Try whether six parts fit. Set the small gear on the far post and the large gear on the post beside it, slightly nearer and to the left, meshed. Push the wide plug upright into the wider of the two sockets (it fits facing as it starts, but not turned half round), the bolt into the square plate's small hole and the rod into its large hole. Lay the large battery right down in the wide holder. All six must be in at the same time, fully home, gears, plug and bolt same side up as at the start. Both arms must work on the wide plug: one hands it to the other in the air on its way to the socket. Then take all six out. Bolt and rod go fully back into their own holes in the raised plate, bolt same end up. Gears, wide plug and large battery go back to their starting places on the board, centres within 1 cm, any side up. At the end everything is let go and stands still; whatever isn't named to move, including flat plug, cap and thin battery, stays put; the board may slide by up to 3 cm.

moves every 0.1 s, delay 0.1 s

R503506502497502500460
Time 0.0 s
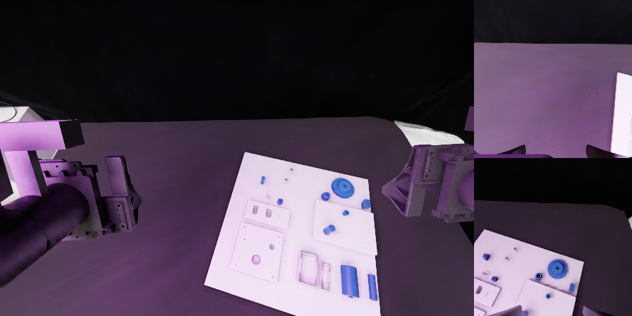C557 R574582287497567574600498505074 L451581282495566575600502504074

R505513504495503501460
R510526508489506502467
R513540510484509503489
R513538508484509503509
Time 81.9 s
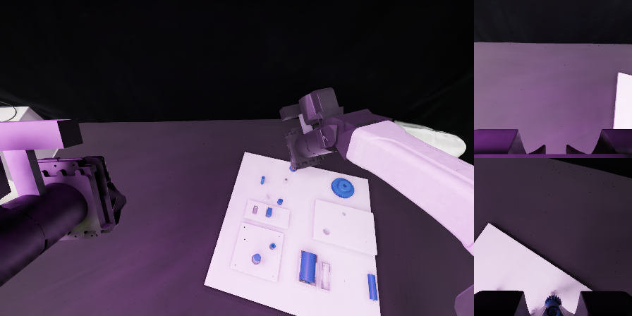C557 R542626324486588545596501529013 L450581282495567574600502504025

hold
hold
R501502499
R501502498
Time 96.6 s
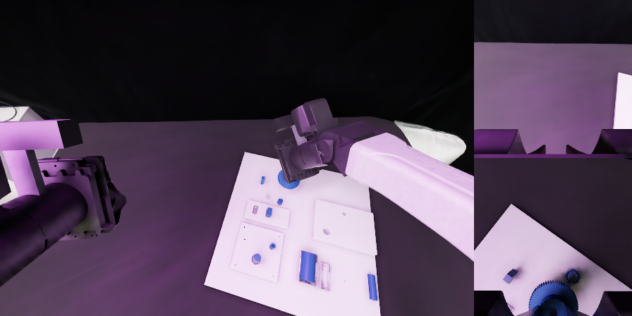C557 R537626315484589542594501534030 L450581282495567574600502504025

R498501502
R499501500
R499501499
hold
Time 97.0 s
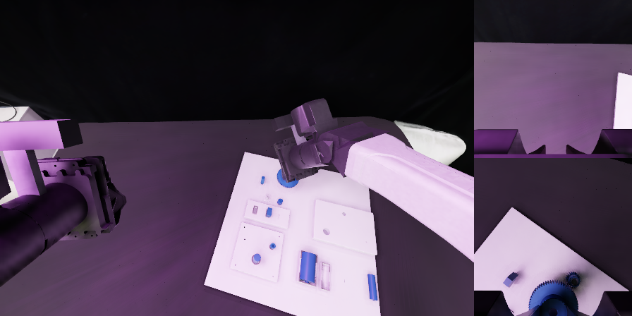C557 R536626316483588544594501534030 L450581282495567574600502504025

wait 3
R501501500
R501503500
R501504499499500499490
R501505499
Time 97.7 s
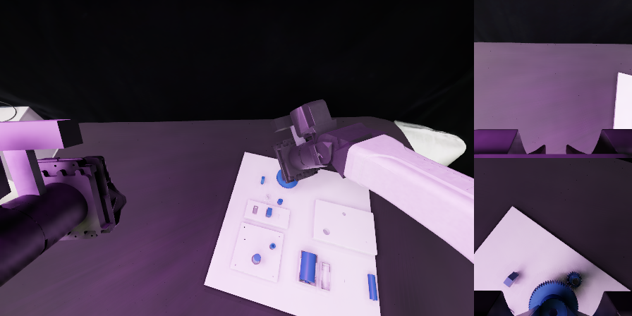C557 R536627315483588544594501535030 L450581282495567574600502504025

R501505499
R501507499498500499490
R501508499
R501509500
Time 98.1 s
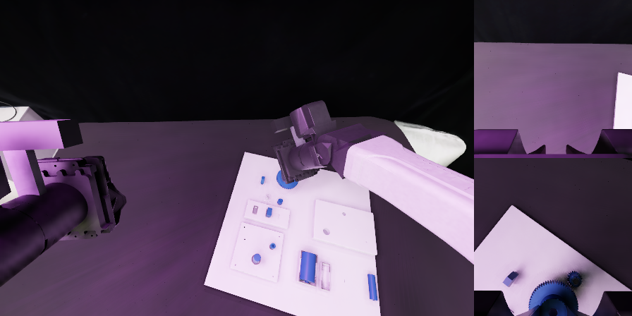C557 R536628315483589543594501535030 L450581282495567574600502504025

R500507500
R500505501
R500505501
R500505502
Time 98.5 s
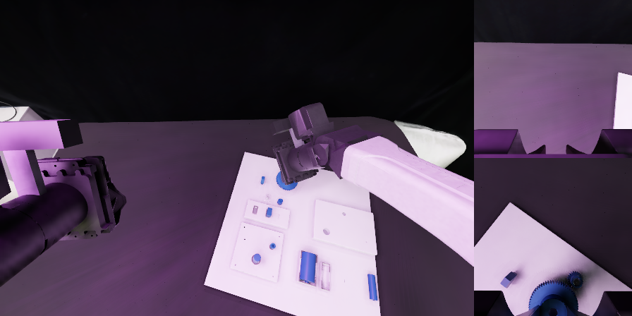C557 R536629315483589542594501535030 L450581282495567574600502504025

R500505501
R500504501
R500503500
R500502500
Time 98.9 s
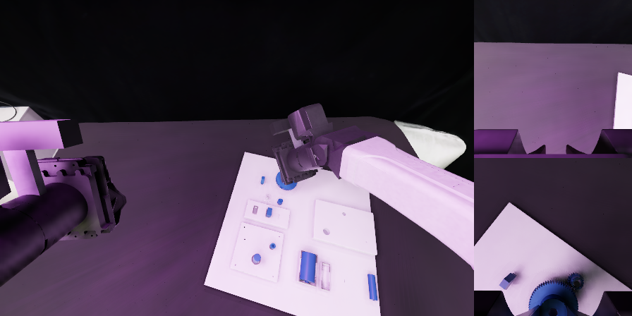C557 R536629316483589542594501535030 L450581282495567574600502504025

R501502500
R500502500
hold
hold
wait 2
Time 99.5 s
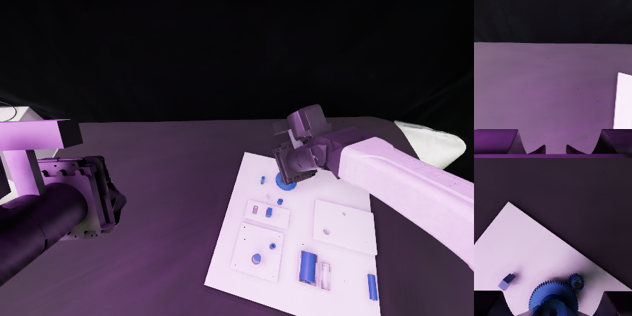C557 R536630316484589542594501535030 L450581282495567574600502504025

hold
R500502500
R500505501
R500506501499500499490
R500506501498500499490
R500504501496500499490
R500502501495500499490
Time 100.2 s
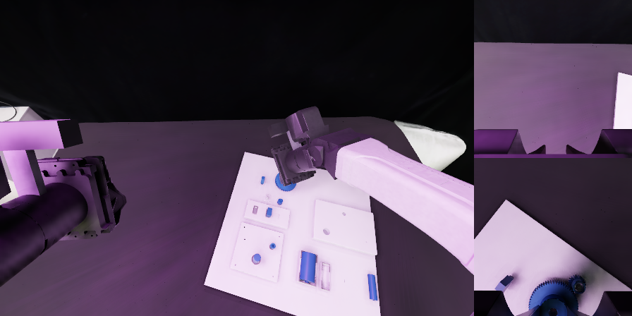C557 R536632316484590541594501534030 L450581282495567574600502504025

R501502501495500498490
R501502500495500499490
R501503500495500499490
R501503500496500499490
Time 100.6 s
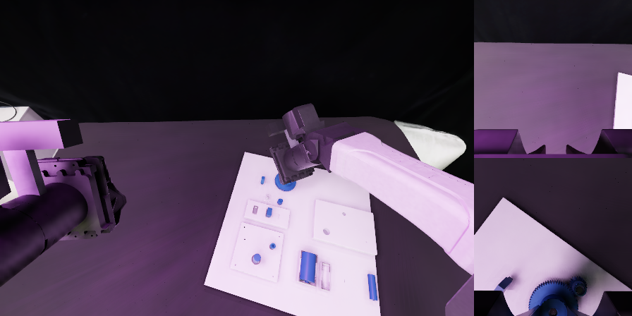C557 R536633316486592536594501534030 L450581282495567574600502504025

R501502500
R501502500
R501502500
R501502500
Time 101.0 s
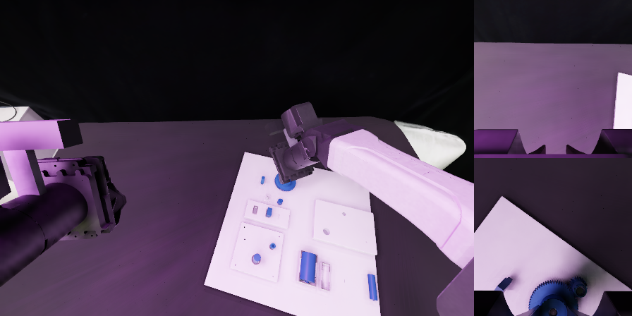C557 R536633316487593535594501534030 L450581282495567574600502504025

R501502500
hold
hold
hold
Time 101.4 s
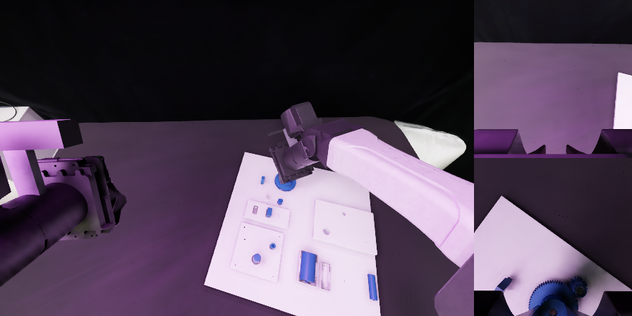C557 R536633316487593535594501534030 L450581282495567574600502504025

R500500500500500500516
R500499500500500500516
R500498500500500500516
R501497500
R500486500502500500500
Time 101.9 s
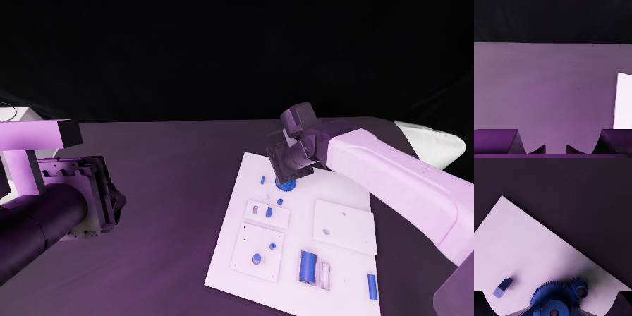C557 R536633316487593535594501534045 L450581282495567574600502504025

R500474501503500501500
R499465498503501501500
R498456497504502502500
R492454490503509504500
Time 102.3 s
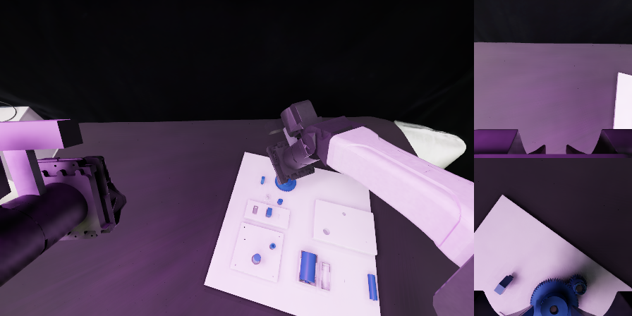C557 R536631316487593533594501534045 L450581282495567574600502504025

R486453483503515505500
R479454477503521506500
R474458474503525507500
R473466471502528507488
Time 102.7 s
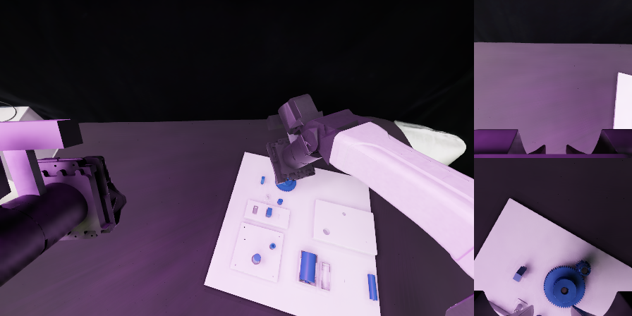C557 R531623310489593534598505520045 L450581282495567574600502504025

R476475469500531507488
R479483469498532507500
R480486470498532507505
R486496475497527504500
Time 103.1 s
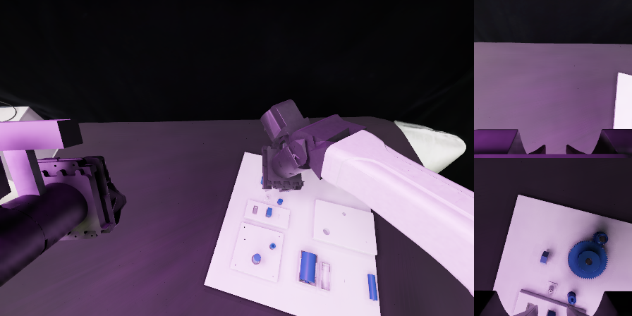C557 R522622301493594532599510493032 L450581282495567574600502504025

R491504480497522501500
R496501488499515500500
R502505491498510499500
R504510492497506497500
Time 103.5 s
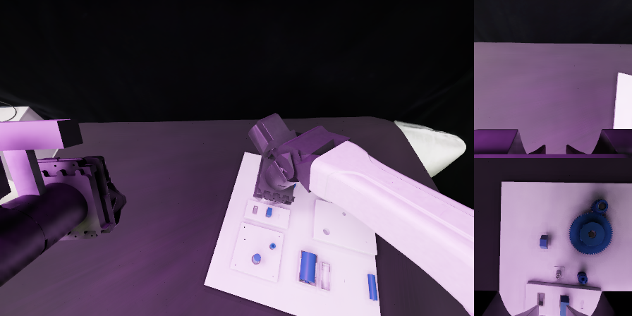C557 R519624297497596529597510476033 L450581282495567574600502504025

R506515491496503496500
R507518491495502495500
R506514491495501496500
R505509492497501497500
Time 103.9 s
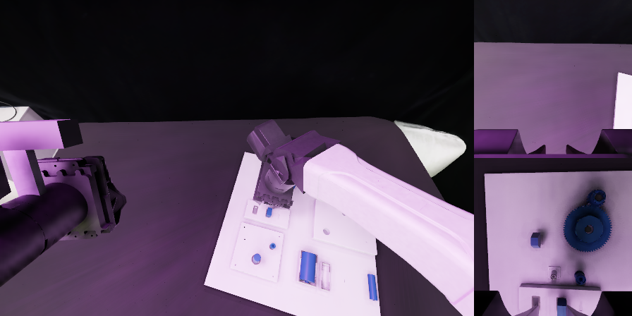C557 R520629295501597524596505474033 L450581282495567574600502504025

R505506493498501497500
R504504493498501497500
R505506493498501497500
R505506493498501497500
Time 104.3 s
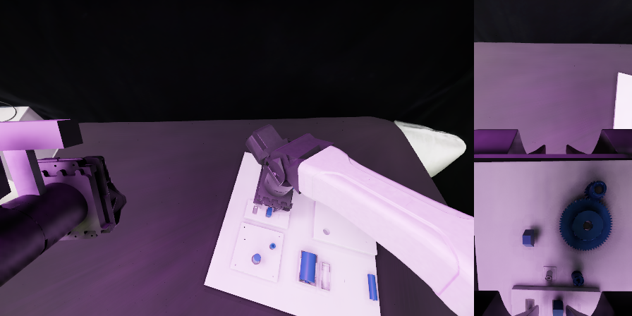C557 R521632294503598521596503473033 L450581282495567574600502504025

R504504493498500498500
R503502494
R503501495
R503500496
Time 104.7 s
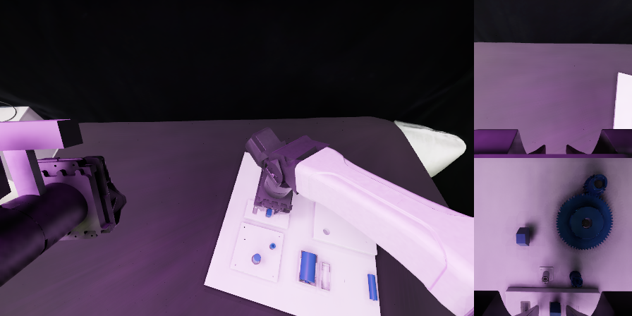C557 R521633293504598520596502473033 L450581282495567574600502504025

R503499496
R502499496
R503499496
R502498496
R502498497
R502498497
R502498497
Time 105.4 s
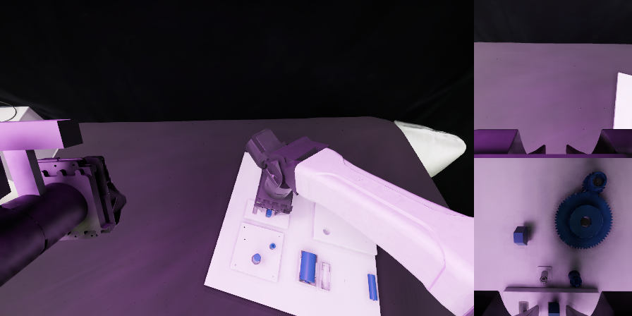C557 R522634293504598520596501473033 L450581282495567574600502504025

R502498497
R502498498
R501498498
R501498498
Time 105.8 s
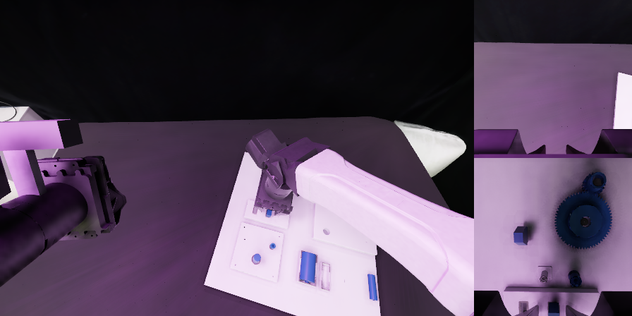C557 R522634293504598520596501473033 L450581282495567574600502504025

R501498498
R501498498
hold
R499498502
R499498501
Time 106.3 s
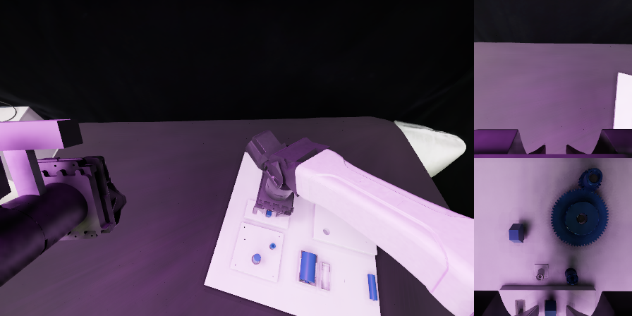C557 R522634292506598519596500473033 L450581282495567574600502504025

R498498501501500500467
R499498501501500500467
R498498502501500501481
R501498503501500500491
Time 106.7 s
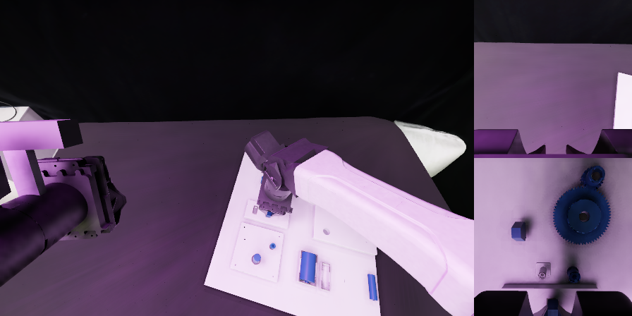C557 R522634292505598519596500473010 L450581282495567574600502504025

R501498503501500500491
R501498502501500500491
R500489503503500501491
R499480504505500503491
R500473504506500503491
R501469504507500504491
R513473506506500503491
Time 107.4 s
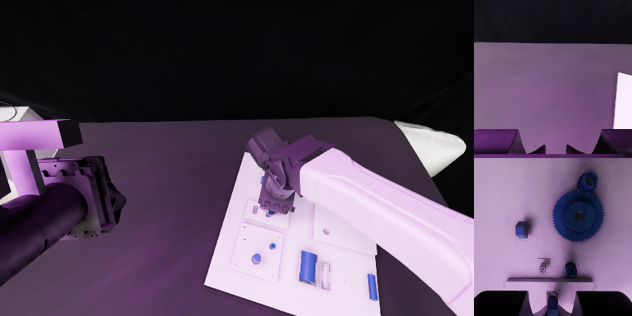C557 R522627291504597522596502473010 L450581282495567574600502504025

R524479507505499503491
R538487508504500501491
R544492509
R542494510503499501491
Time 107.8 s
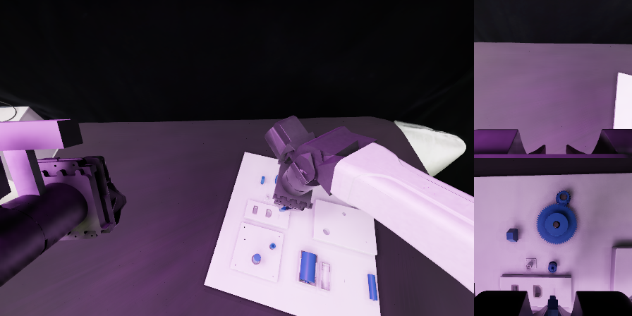C557 R533622292505597524596503471010 L450581282495567574600502504025

R525495511504497502491
R524496511504496503491
R526497512505496503491
R533498512505497503491
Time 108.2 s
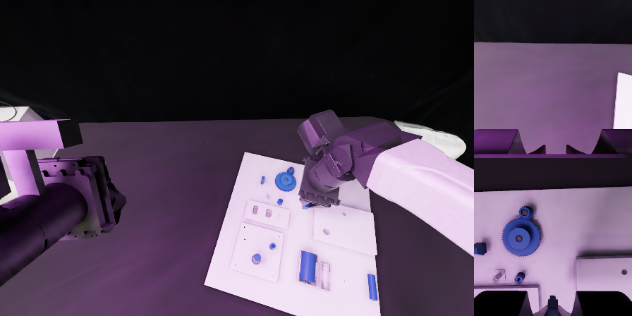C557 R544621293506597524596501471010 L450581282495567574600502504025

R526497513505497503491
R527498515505497503491
R527499515506496502491
R533500514505496502491
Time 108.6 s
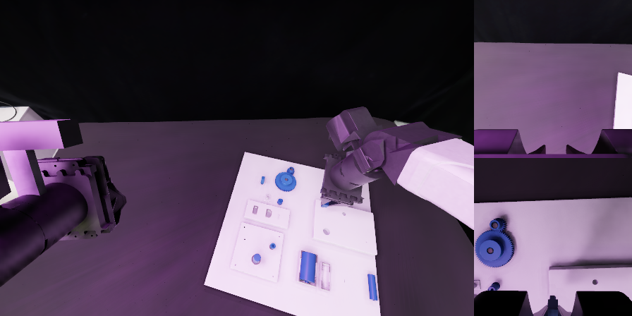C557 R556621294507597524596500471010 L450581282495567574600502504025

R525499512505497502491
R527503514505497502491
R528507513504496502491
R533512513503496502491
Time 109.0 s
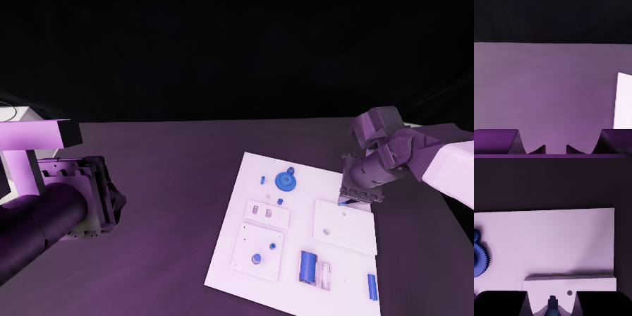C557 R567622295508597524596499471010 L450581282495567574600502504025

R527510513503497502491
R529511514503497502491
R529513514503496502491
R529515514503496502491
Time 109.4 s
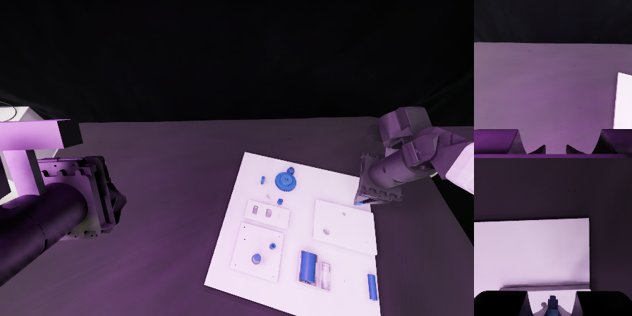C557 R579622296509597525595499470010 L450581282495567574600502504025

R523516513502497502491
R519519511501497502491
R513520510500496502491
R509519509500497503491
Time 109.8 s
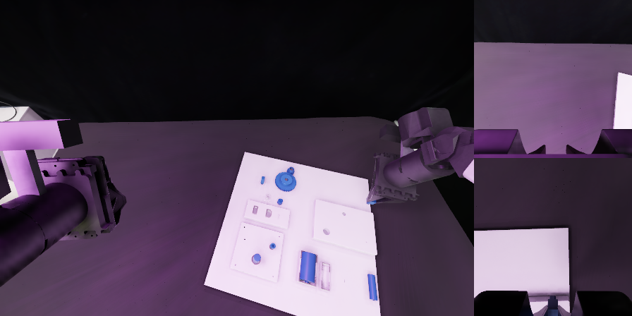C557 R587624297509597524596499471010 L450581282495567574600502504025

R505520508500497503491
R501520507499498503491
R498519507499498503491
R497520506499498503491
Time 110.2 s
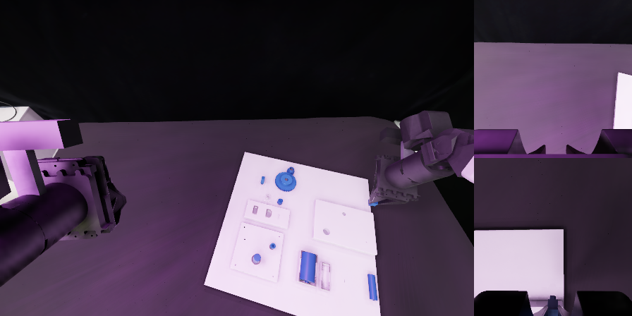C557 R589627296508597522596498472010 L450581282495567574600502504025

R497519506499499503491
R497519506499499503491
R497519505499499503491
R497518505499499503491
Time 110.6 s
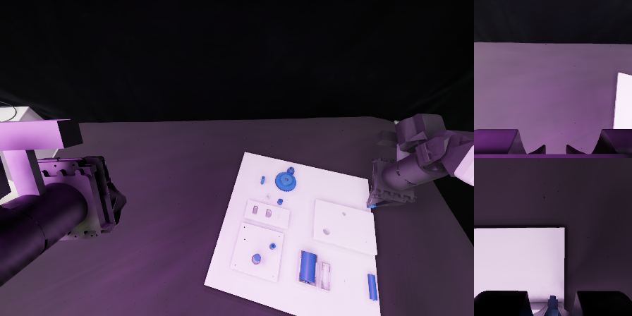C557 R588629296508598519596498472010 L450581282495567574600502504025

R497516506
R497514506
R497513507
R497513507
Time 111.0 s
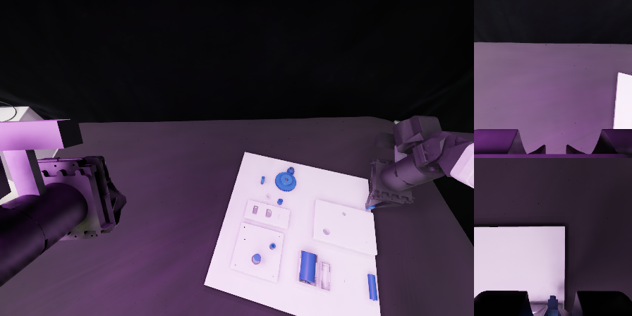C557 R588630296508598519596498472010 L450581282495567574600502504025

R497513507
R498511506
R499506504
R500502503
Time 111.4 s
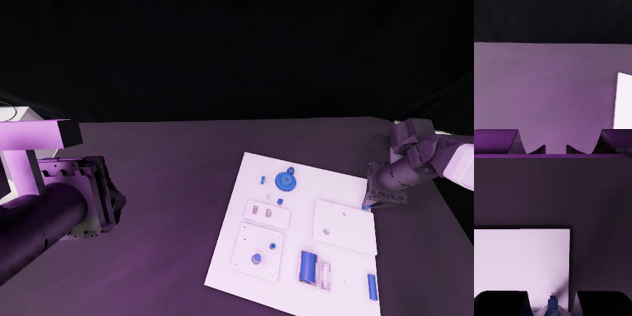C557 R588633297505598518596500473010 L450581282495567574600502504025

R501500503
R501500502
hold
hold
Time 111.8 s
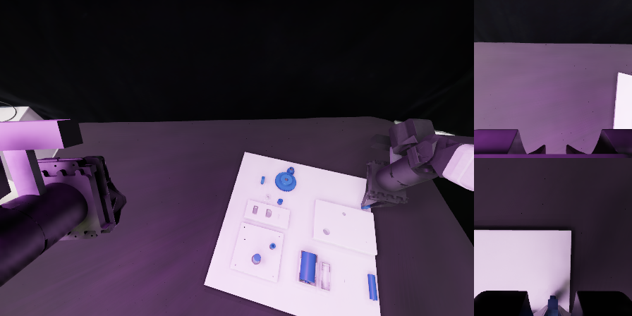C557 R588633297505598519596500473010 L450581282495567574600502504025

hold
hold
hold
hold
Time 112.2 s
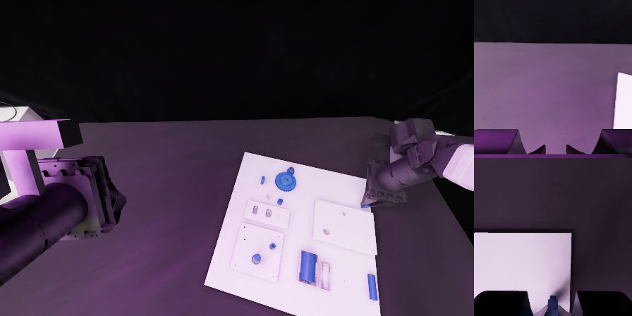C557 R588633298505598520596501473010 L450581282495567574600502504025

hold
R500499499499500500516
R500498499499500500516
R500498499499500500516
R500498499
R500488500501500499500
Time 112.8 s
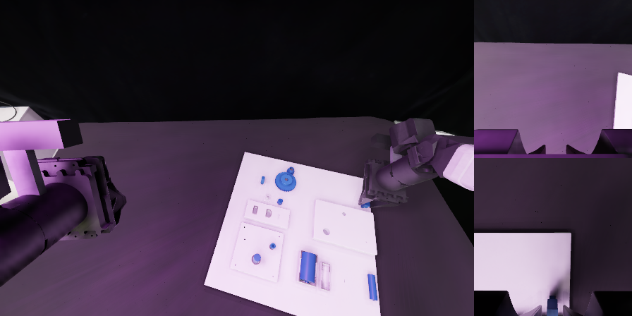C557 R588633298505598520596501473025 L450581282495567574600502504025

R500479501503500499500
R498470502504500500500
R496461503505499500500
R484456510507495500528
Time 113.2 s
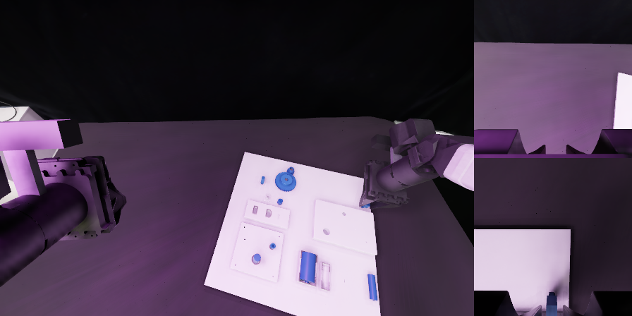C557 R588631296505598518596500473025 L450581282495567574600502504025

R472455516509491500528
R473464513508491500516
R465475513506489500500
R462483513505487501500
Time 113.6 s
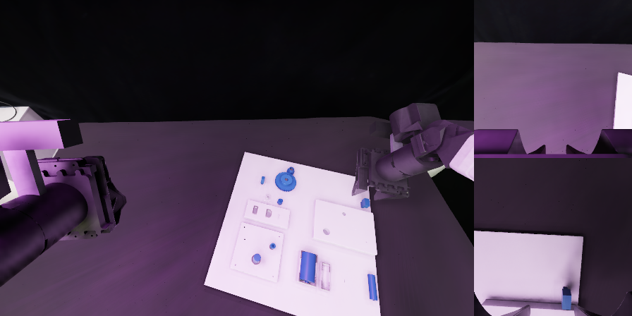C557 R581624301503597524598501480053 L450581282495567574600502504025

R458486517506486500500
R454487520507485501500
R453490521507484501500
R454492523508485501500
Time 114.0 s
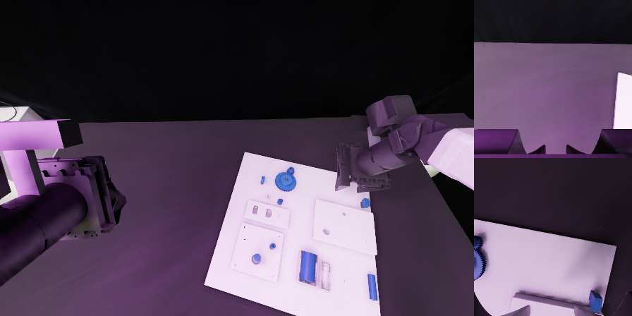C557 R568621304499596529600502495053 L450581282495567574600502504025

R468492519507489501500
R467492520508489501500
R464491522509488501500
R461491524509487501500
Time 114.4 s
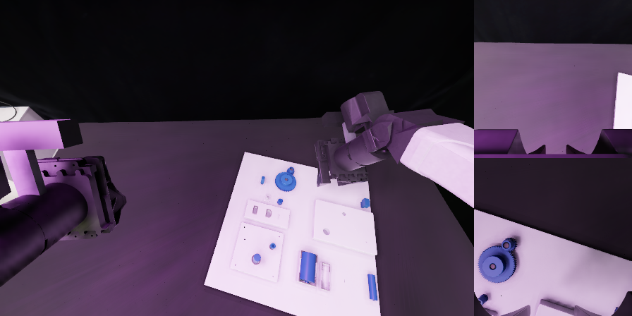C557 R559621309496594533600502507053 L450581282495567574600502504025

R454493525510485501500
R452494525510484501500
R465494520508488501500
R466495520508489501500
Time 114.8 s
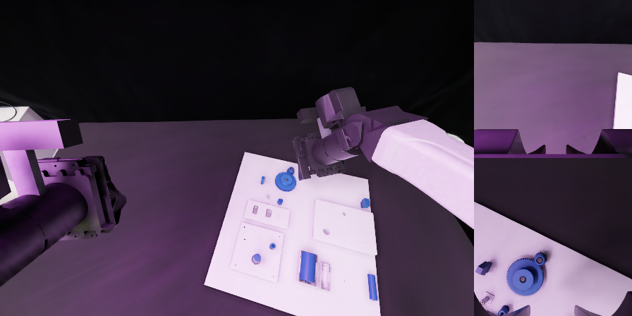C557 R546622314490592538598502522053 L450581282495567574600502504025

R465496521508488501500
R467500519507489501500
R469504515505490500500
R479508507501493500500
